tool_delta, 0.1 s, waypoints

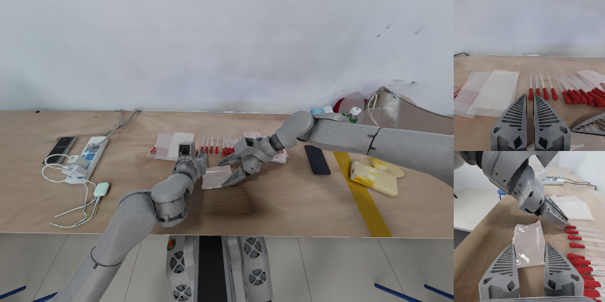R -26 545 249, -71 69 -12, -16 0 99, 80. L -131 538 351, 1 62 79, 100 0 -1, 18. Base. Camera 566, -2 83 55, 100 2 0

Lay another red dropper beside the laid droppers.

R500500500500500500497 L519496472490501507510 B500500500
